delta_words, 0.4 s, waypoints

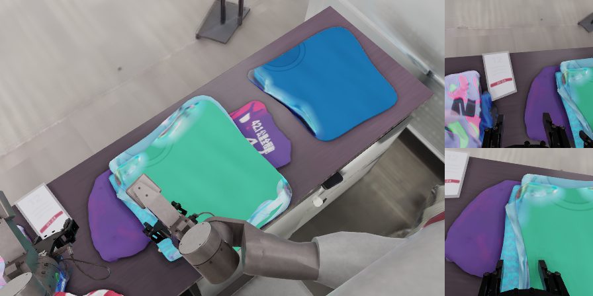R -139 880 251, -47 77 44, 68 0 73, 49. L -315 772 188, -23 76 60, 85 -14 50, 56. Camera 943, 0 90 43, 100 0 0

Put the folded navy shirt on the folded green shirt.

R right 112 up 20 away 114 cw 2 open 8 L right 0 close 1
